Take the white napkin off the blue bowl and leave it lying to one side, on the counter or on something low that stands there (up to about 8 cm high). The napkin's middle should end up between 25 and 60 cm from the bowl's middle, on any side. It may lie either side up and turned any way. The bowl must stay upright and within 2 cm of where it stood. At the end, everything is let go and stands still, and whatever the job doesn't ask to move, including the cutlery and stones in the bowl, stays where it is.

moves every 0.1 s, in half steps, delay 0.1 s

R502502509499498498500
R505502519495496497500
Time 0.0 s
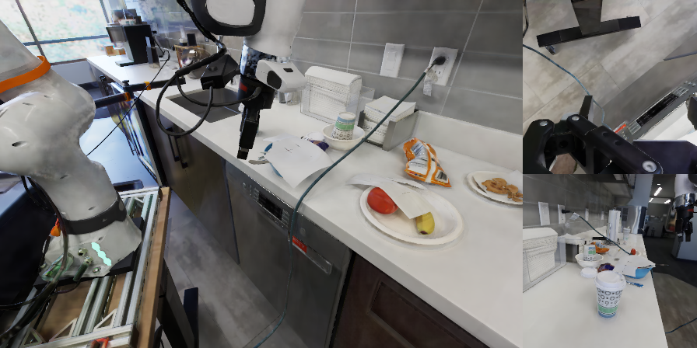C535 R486572380470595506501494600089e396460359

R513506546490488490500
R522510569484482487500
R527514586479480483500
R531514593475480482500
R534512588475480482500
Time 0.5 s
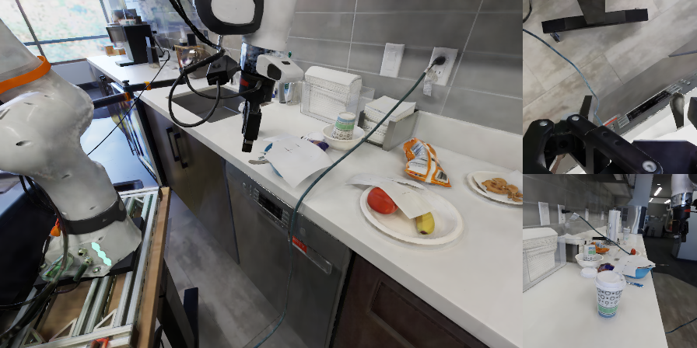C535 R487574390476597498491500600089e397460361

R537510588475480482500
R540510588476480483500
R541508587478480482500
R542510592478480482500
R544510593478480482500
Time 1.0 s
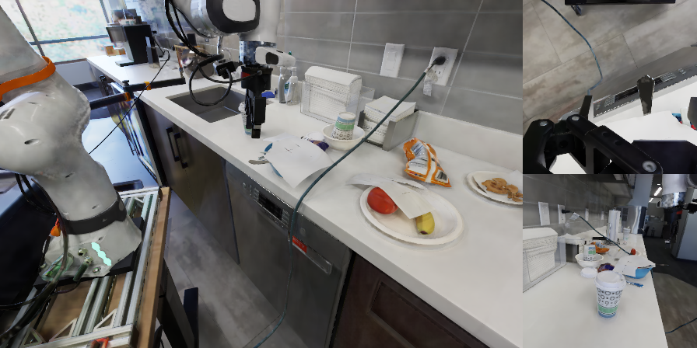C535 R491576406489598481478516596089e403461366

R544510593479482483500
R543512596479482483500
R545512598479480483500
R542512597479480483500
R540512598479482483500
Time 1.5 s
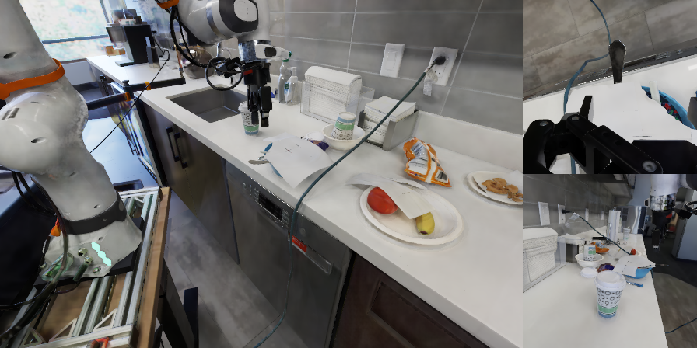C535 R497578422503595468467531589089e413462373

R539510597476482483500
R538508595476482483500
R538508595476482483500
R539508597476482483500
R538508595478484485500
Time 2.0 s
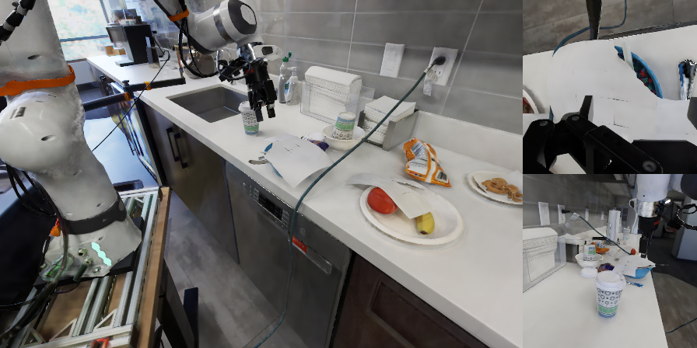C535 R501581437518589459459545579089e423466380

R538520593478484485500
R537532588479484483500
R530532570482490487500
R524542550486494488500
R520544535490496490500
